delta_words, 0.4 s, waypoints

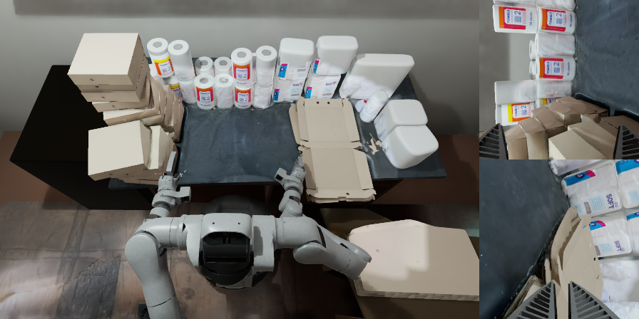R 307 1239 644, 28 40 87, 33 -89 30, 13. L -282 1079 539, 3 35 93, -1 94 -35, 119. Camera 1370, 0 89 46, 100 0 0

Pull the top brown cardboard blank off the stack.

R right 10 down 42 away 28 tipaway 5 cw 27 tipleft 8 open 1
